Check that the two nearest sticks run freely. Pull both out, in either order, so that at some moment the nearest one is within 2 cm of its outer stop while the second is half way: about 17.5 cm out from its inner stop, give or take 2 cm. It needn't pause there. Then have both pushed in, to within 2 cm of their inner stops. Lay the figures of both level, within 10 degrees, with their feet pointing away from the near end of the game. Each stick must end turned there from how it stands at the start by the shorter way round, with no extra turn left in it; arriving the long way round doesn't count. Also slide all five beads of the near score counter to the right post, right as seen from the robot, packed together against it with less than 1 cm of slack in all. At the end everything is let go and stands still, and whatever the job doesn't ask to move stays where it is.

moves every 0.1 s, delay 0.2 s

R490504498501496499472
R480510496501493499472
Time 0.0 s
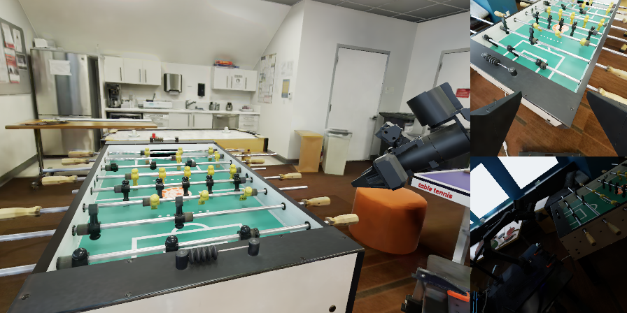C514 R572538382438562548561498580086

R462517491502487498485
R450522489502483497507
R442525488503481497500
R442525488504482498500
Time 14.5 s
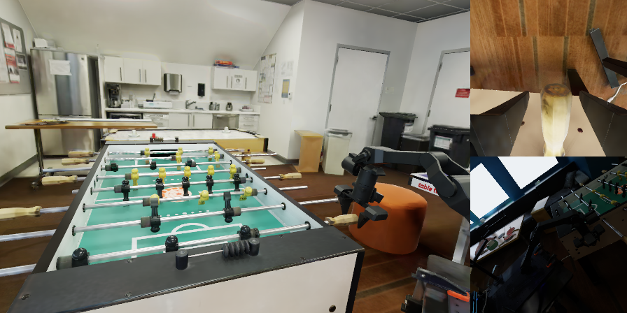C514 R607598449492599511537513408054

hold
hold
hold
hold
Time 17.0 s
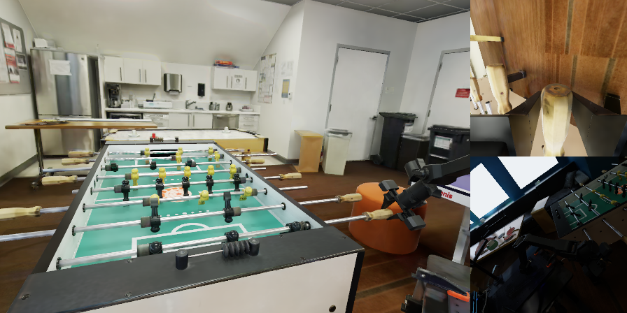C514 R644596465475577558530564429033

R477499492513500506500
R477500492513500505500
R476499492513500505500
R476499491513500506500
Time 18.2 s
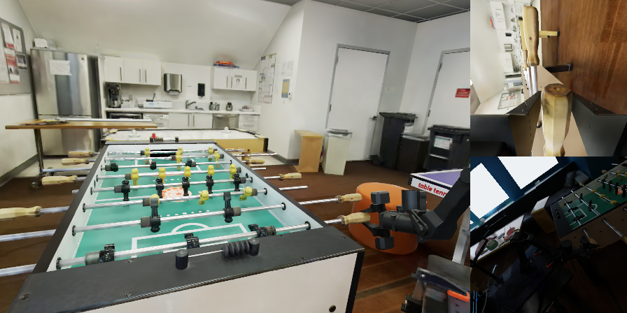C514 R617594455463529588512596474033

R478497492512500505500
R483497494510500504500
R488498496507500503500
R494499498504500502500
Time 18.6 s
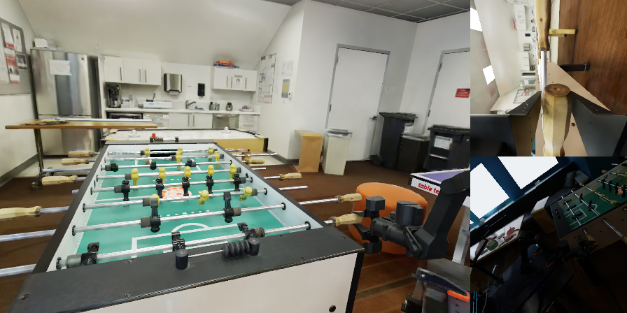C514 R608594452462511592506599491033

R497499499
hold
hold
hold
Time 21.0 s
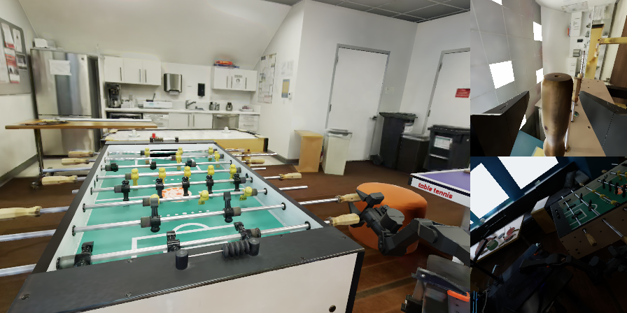C514 R631592500468460586487591538066

R499501501500500500472
R499500501500500500485
hold
hold
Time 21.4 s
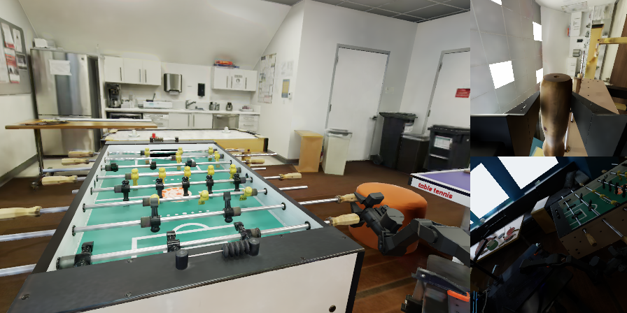C514 R631592500468460586487591538036

hold
hold
R497501499496500499491
R494500498492500498491
R487502495485500494493
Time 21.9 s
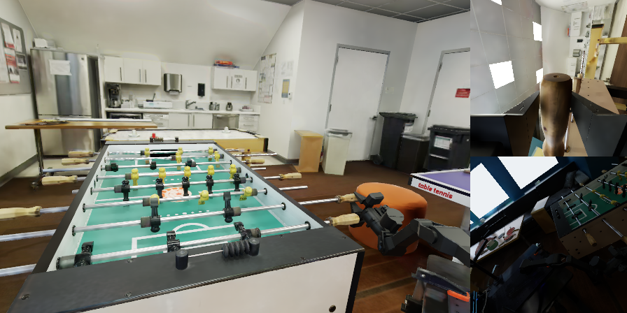C514 R630592500468461586487592537035

R479503493479499492494
R474504491476499491494
R473504490475500491495
R472503490477500491505
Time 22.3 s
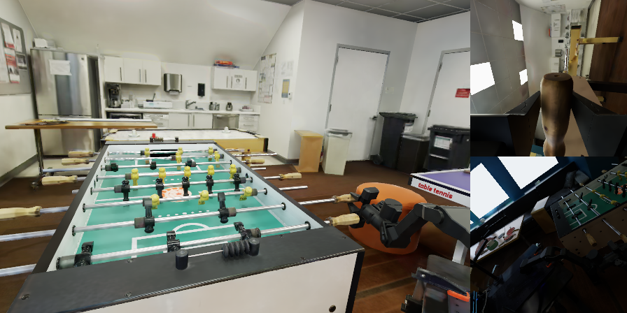C514 R623593497465492594499600508034

R472504489478500492500
R473502490480500493500
R472503489481500493500
R471503488482500493500
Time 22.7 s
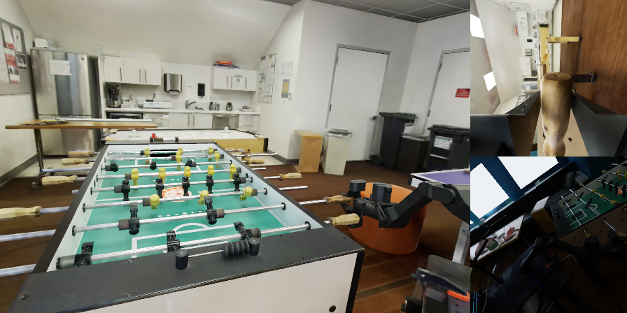C514 R613594494467521592509598481034

R469503488482499493500
R469502488483500494500
R468501487484500494500
R471502488484500494500
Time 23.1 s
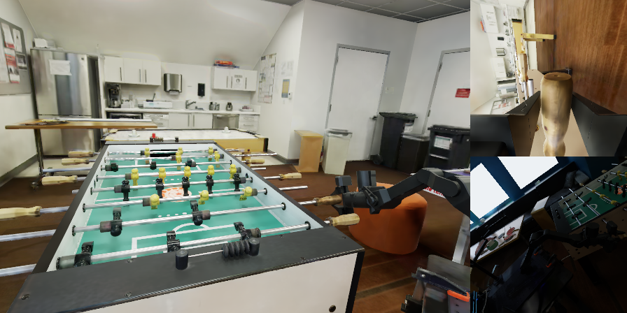C514 R602595489470546583518589458034

R477503490484499495500
R487502494487500496500
R493502497490500496500
R497502499495500498500
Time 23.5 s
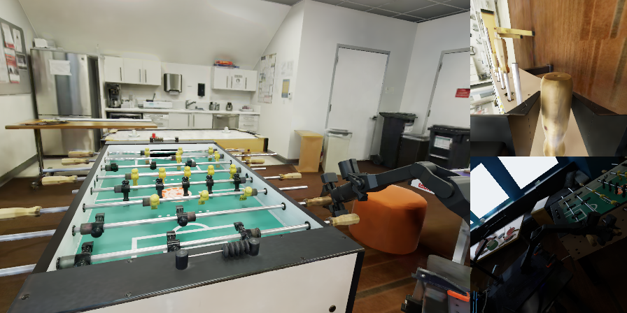C514 R592596485474566571525575439034

hold
R500502499
R499501500
hold
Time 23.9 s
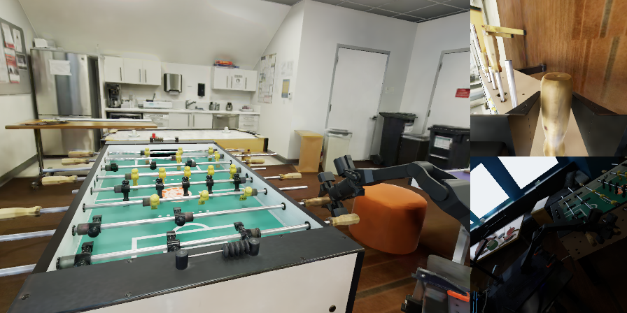C514 R592596485475568569526573437034

hold
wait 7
R504500502501498498533
R507503504502497496533
R516502508506493492523
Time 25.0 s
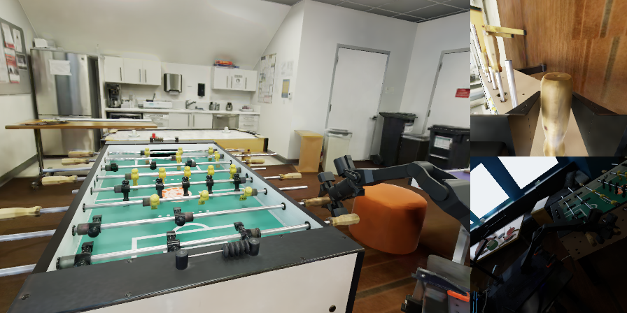C514 R592596485475568569526573437044

R522501511508489488500
R526491510508487486500
R527482508507487486500
R527468496504489488500
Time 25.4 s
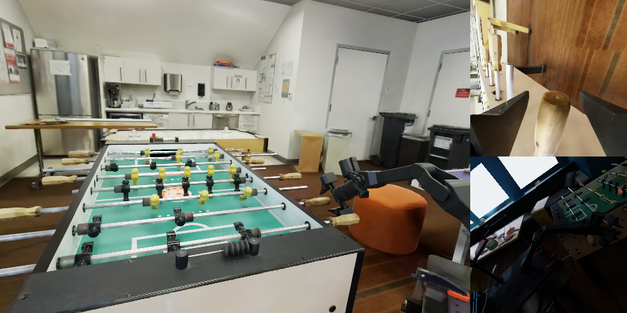C514 R601595489475565572548573451066

R528457486501491490500
R523460483499494493500
R517468485499497496500
R509485492
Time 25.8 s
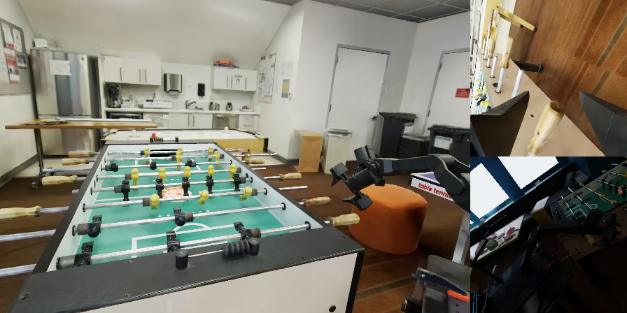C514 R611580485475567570562567458066

R502496497
hold
hold
hold
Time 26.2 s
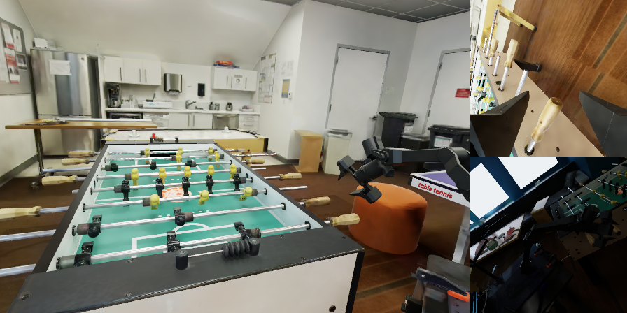C514 R612578484475568569562566458066

hold
hold
hold
hold
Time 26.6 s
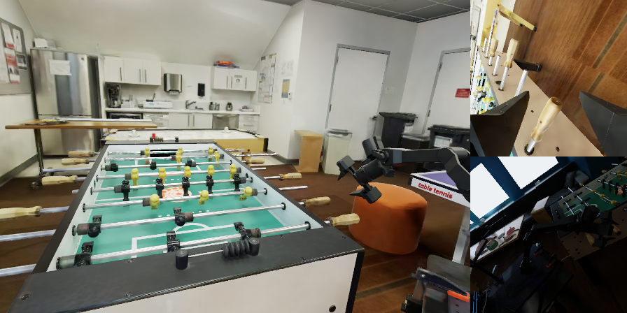C514 R612578483475568569562566458066

hold
hold
hold
hold
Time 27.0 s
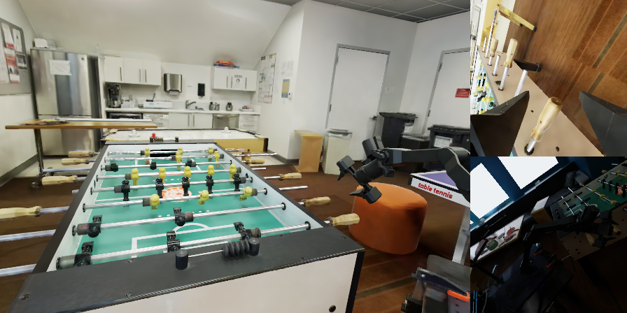C514 R612578483475568569562566458066

hold
hold
hold
hold
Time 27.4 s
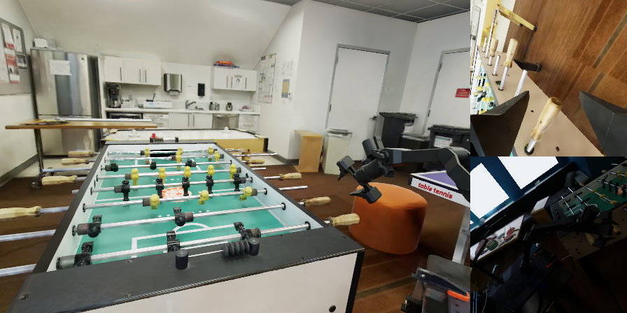C514 R612578483475568569562566458066

done
